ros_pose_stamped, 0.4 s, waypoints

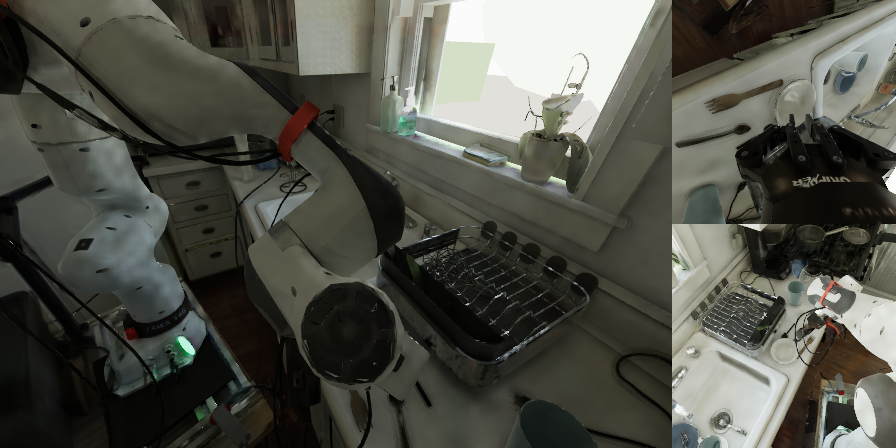R 252 -399 110, 48 35 -80, 46 68 57, 21. Camera -3 -599 553, 58 60 -54, 72 -70 0
pose: {position: {x: 0.2520, y: -0.3992, z: 0.1098}, orientation: {x: 0.307, y: 0.899, z: 0.254, w: 0.182}}
gripper: {position: 0.0211}

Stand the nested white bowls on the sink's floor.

pose: {position: {x: 0.2482, y: -0.4295, z: 0.0679}, orientation: {x: 0.333, y: 0.881, z: 0.273, w: 0.198}}
gripper: {position: 0.0218}
